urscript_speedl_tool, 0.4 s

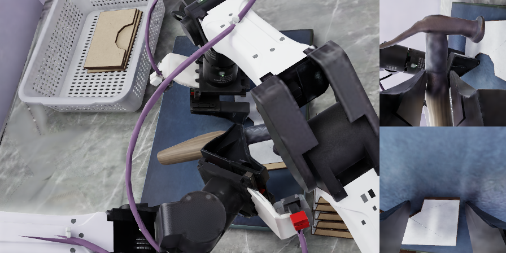R -120 677 414, -30 95 -3, 0 3 100, 71. L -93 561 277, 55 26 79, 4 94 -34, 30. Camera 717, -26 84 47, 95 30 0

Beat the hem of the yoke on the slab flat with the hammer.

speedl(in_tool([0.001, -0.001, 0.000, 0.00, 0.00, 0.00]), a=5) # right
rq_move(40) # right
speedl(in_tool([0.000, 0.002, 0.001, 0.00, 0.00, -0.01]), a=5) # left
rq_move(255) # left
